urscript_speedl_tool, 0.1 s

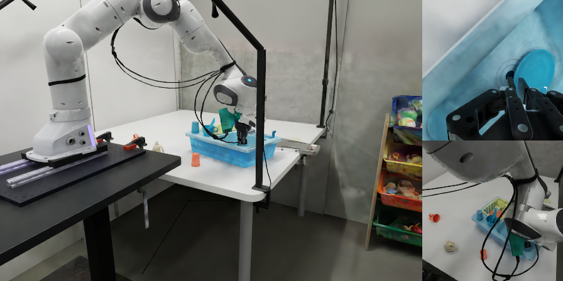R 129 400 1302, -5 88 47, -8 -47 88, 12. Camera 468, 0 28 96, 100 0 0

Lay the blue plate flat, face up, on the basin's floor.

speedl(in_tool([-0.009, 0.000, 0.019, 0.00, 0.00, 0.00]), a=5)
rq_move(220)
